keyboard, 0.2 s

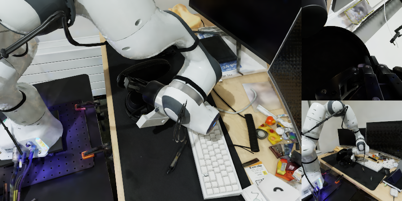R -86 613 562, -75 17 64, -57 -65 -50, 8. Camera 774, 0 80 61, 100 0 0

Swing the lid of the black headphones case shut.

> d1 f1 s2 i1 x8
